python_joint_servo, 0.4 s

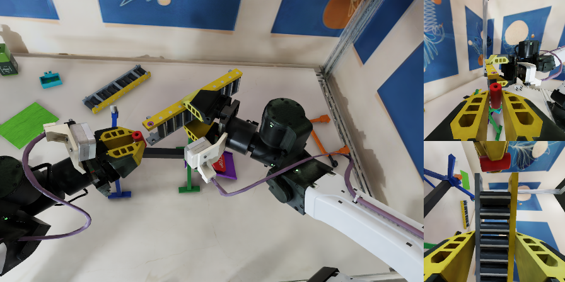R joints 30 74 46 24 -28 -90, 326 -31 280, 53 84 -8, 6 5 100, 54. L joints -29 66 24 54 33 -9, 262 57 279, 46 -87 16, -89 -46 6, 16. Camera -1 -2 699, 53 -14 -84, -8 -99 12
right.servo_j([0.524, 1.296, 0.798, 0.422, -0.486, -1.577])
right.gripper.move(0.054)
left.servo_j([-0.502, 1.148, 0.417, 0.936, 0.570, -0.157])
left.gripper.move(0.016)

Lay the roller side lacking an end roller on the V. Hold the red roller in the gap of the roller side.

right.servo_j([0.523, 1.298, 0.798, 0.411, -0.490, -1.575])
right.gripper.move(0.042)
left.servo_j([-0.507, 1.148, 0.417, 0.957, 0.570, -0.157])
left.gripper.move(0.001)
